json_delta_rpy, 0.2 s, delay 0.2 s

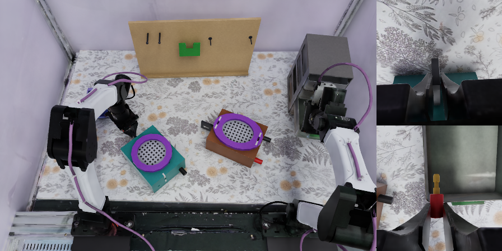R 301 -368 146, 63 -12 -77, -16 -99 2, 16. L 326 246 46, 5 4 -100, 67 -74 0, 10. Camera -173 12 972, 50 2 -87, 1 -100 -2

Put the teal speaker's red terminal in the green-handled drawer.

{"right": {"position": {"x": 4.9, "y": -3.9, "z": -14.3}, "rotation": {"roll": -0.1, "pitch": -0.2, "yaw": -0.2}, "grip": 0.01}, "left": {"grip": 0.00}}
